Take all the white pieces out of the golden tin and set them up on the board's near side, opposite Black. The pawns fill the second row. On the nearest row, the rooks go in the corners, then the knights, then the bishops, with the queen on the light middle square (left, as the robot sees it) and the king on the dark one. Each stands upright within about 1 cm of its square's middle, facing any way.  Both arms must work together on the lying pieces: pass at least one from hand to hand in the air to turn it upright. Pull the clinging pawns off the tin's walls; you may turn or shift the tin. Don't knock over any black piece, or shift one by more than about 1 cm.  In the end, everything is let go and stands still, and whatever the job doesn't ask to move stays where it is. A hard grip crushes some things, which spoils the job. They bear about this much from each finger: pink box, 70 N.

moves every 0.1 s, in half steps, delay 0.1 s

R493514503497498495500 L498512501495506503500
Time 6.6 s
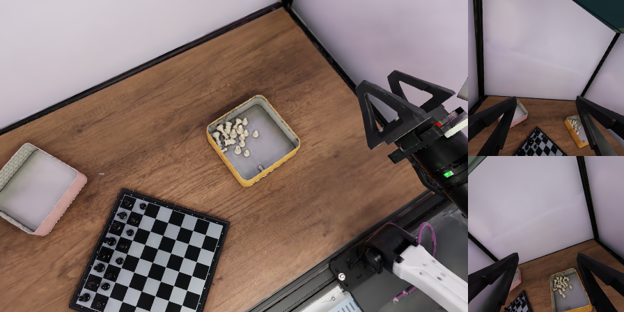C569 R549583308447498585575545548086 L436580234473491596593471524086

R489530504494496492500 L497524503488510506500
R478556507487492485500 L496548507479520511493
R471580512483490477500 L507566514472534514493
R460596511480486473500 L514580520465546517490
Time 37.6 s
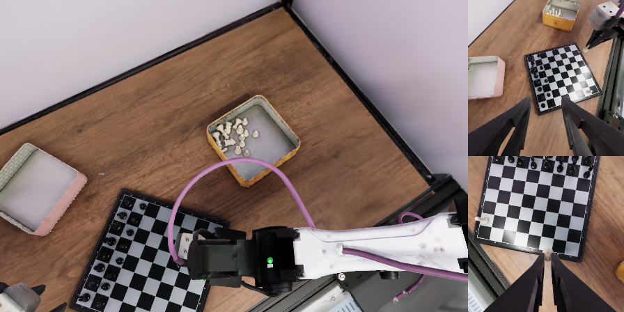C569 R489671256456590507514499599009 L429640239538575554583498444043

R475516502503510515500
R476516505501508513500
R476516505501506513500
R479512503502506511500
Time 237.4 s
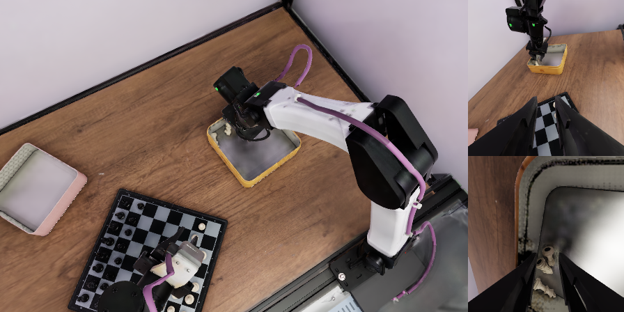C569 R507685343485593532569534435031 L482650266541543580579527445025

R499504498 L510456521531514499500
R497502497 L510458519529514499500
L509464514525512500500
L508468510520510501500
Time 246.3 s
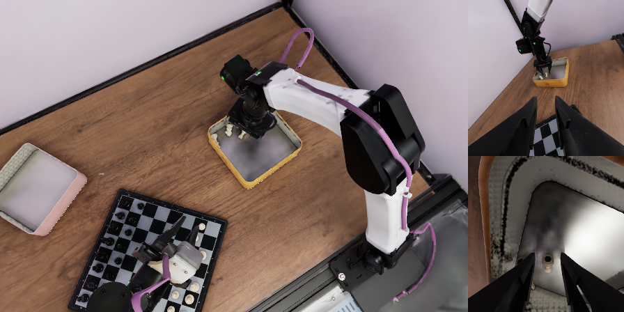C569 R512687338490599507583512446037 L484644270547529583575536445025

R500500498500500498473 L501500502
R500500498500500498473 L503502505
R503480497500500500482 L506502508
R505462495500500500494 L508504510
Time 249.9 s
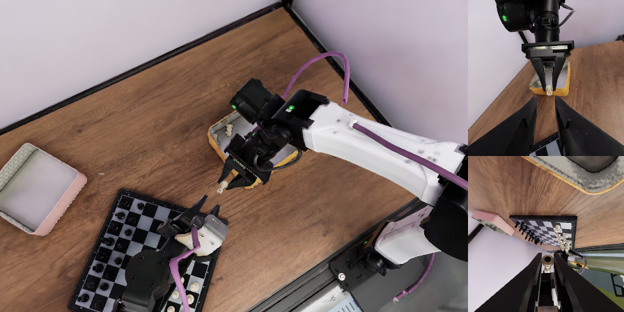C569 R498657292444574463577531444016 L493646281547530583575536445025

R493470486500498510500
R494480492499500506500
R497492497
hold
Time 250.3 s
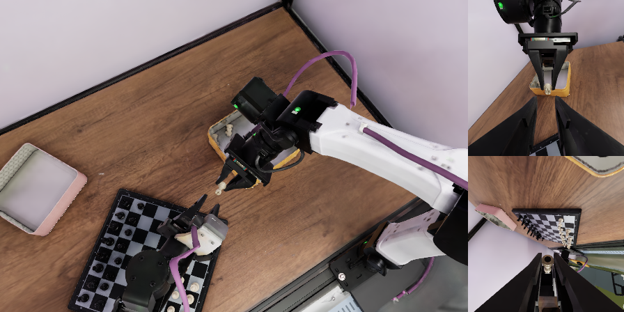C569 R497653290440571463576535445016 L493646281547529583575536445025

R500504502
R500504502
R500504502
R500504502
R500504502
R500504502
R500504502
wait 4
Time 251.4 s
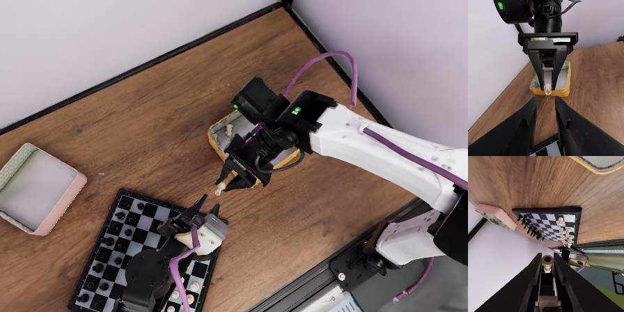C569 R497653290440571462576534444016 L493645281547529583575536445025

hold
hold
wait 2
L506508508499502498500
L513512515
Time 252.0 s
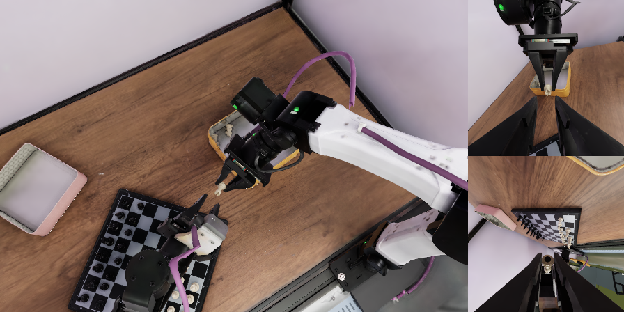C569 R497653290441571462576534444016 L493645281547529583575536445025

L516514520
L513504515
L511492515
L509488514
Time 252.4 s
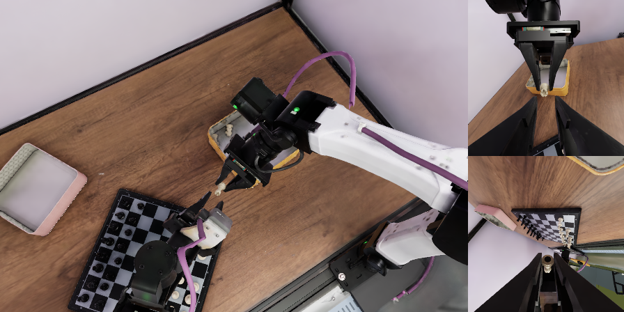C569 R497653290441571462576534444016 L495649283547532582574535443025

L510490517
L510494517
L510496519
L507492516
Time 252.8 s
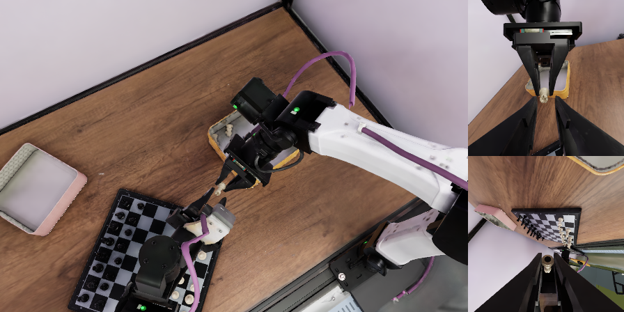C569 R497653290441571462576534444016 L496650285548531582574535443025

L502492511
L499490504
L499490504
L499490504
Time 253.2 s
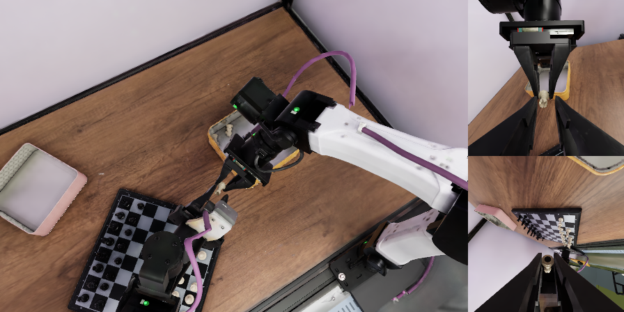C569 R497653290441571462576534444016 L497650286548531582574535443025

L499490504
L500492502
L500494502
hold
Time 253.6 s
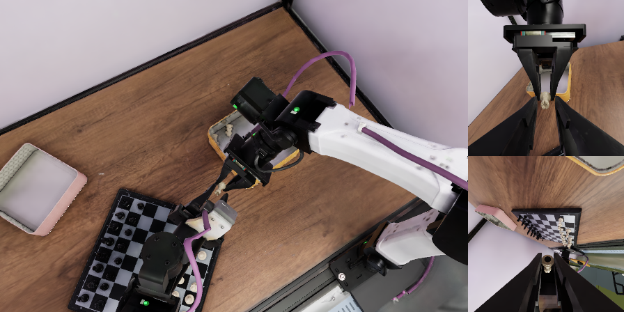C569 R497653290441571463576534444016 L497649287548530583575535444025

hold
hold
hold
L500502498498500500482
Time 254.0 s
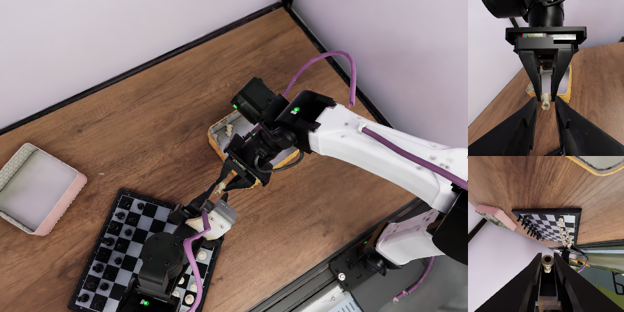C569 R497653290441571463576534444016 L497648287548529583575535444025

L500502498498500500482
L500502498498500500488
hold
hold
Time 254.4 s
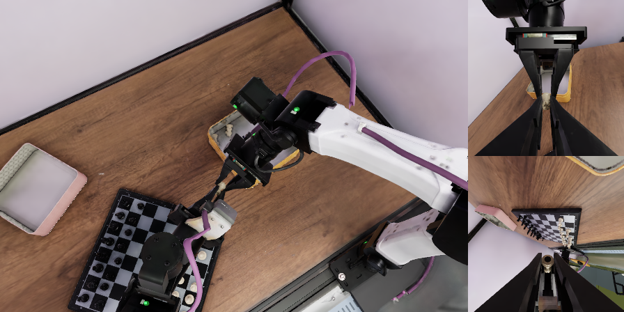C569 R497653290441571463576534444016 L497648287548529583575535444010

hold
R500500500500500500515
R500500500500500500515
R500500500500500500512
hold
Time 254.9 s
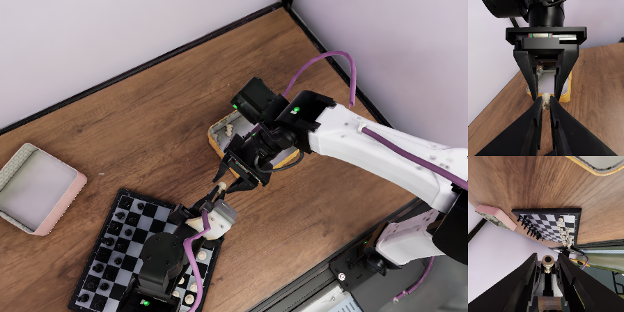C569 R497653290441571463576534444030 L497648287548529583575535444009

hold
hold
R513486507 L494498490497502503500
R525472516 L490496483497504505500
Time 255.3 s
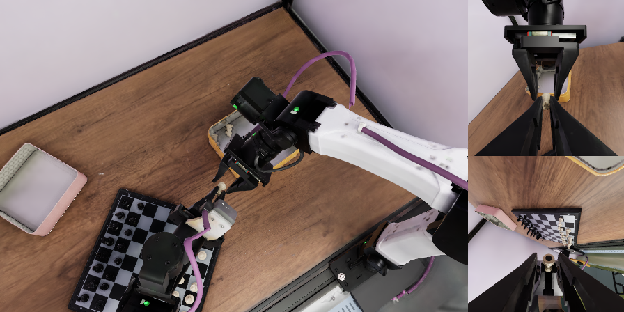C569 R497653290441571463576534444030 L497649287548530583575534444009

R533470532511490498500 L487500476489512512500
R539476544521482497500 L486504474483520519500
R532496547530472493500 L489518475476528525500
R527520543536468486500 L487528476470530530500
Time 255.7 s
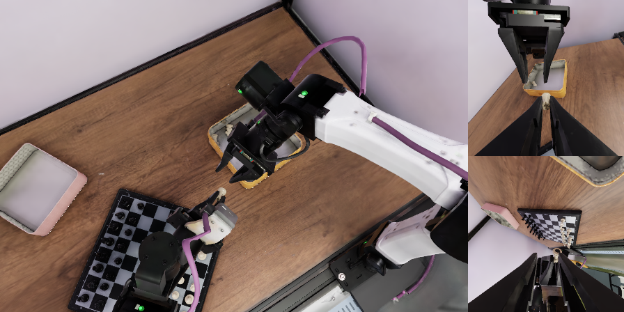C569 R499647296441573465577538449030 L497648284550536578571534439009

R523536540539464482500 L490540471468534533500
R522538544541464483500 L492546465463536535500
R520536548542462485500 L491552461461538534500
R519532550544462486500 L489560460459538536500
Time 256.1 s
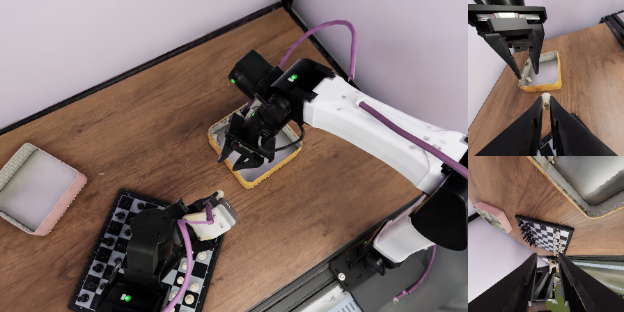C569 R500651302451582471586541469030 L496648283554552567558536426009

R517532551544462486500 L488568456455536535500
R517532551544462486500 L486570454453536534500
R516532553546462486500 L485564451453536532500
R516532555546462486500 L483560451455536533500
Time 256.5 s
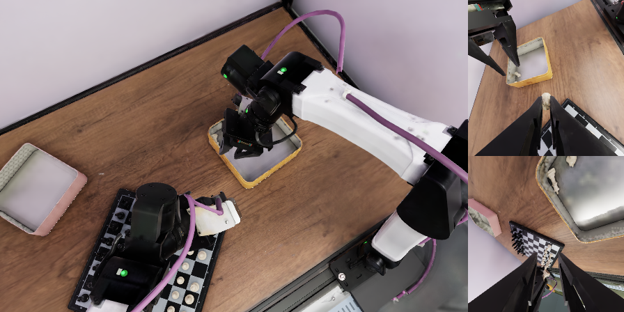C569 R500654309459589480591540491030 L496653281552570549540531414009

R512530556546462486500 L481558448455536533500
R504528561548462489500 L482556446453536532500
R500526564550460489507 L480556446453536532500
R500526564552460490507 L478556444453536534500
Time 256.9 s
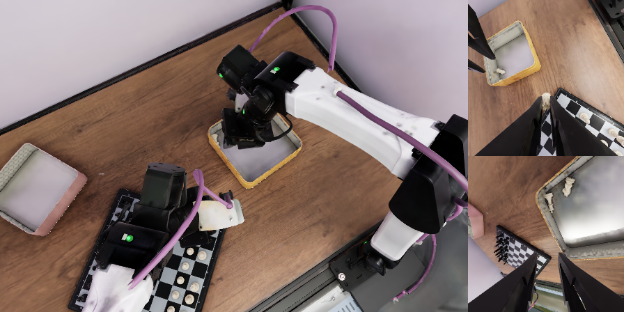C569 R502659316468594491593533513031 L495657279547583529523520405009

R500524564552460490506 L476564443455532533500
R500526564552460490500 L478572444458530529500
R502532562550462487500 L484578447468524521500
R504538561548462487500 L488580456476516515500
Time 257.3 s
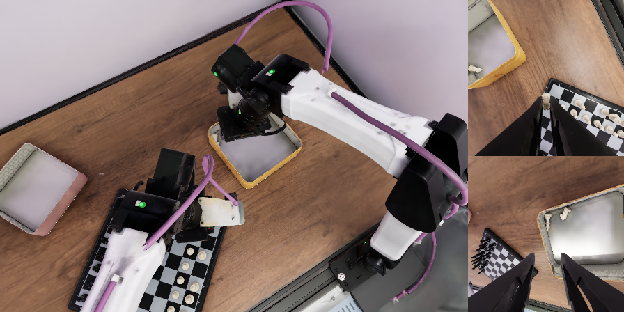C569 R501661323471595508590524536038 L493664276538592510509507401009

R505542559546462486500 L489574467484510508500
R504538554542466487500 L491574469486508505500
R501534548538470488500 L493572476489506504500
R501532539531478491500 L495560478489506502500
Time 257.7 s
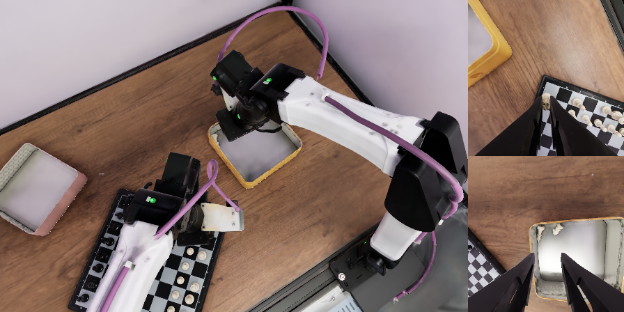C569 R502665330474594520584512554038 L492672274534594504505502400009

R501532531524484493500 L496548481491506502500
R503532523518488494500 L496538481492506500500
R502532519514490495500 L495538478491504502500
R502530517513492497500 L496538474489504502500
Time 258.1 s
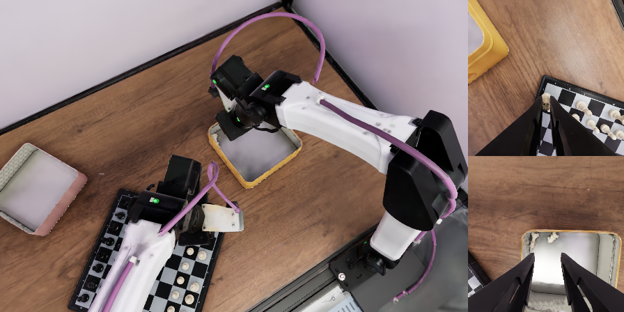C569 R501668333474593527580504560038 L492675274534594505504503400009

R505532515511492496500 L496540474489504502500
R505530514511494496500 L496538474487504501500
R506524512509494496500 L494536474487504501500
R506518510507496497500 L494534472487504501500
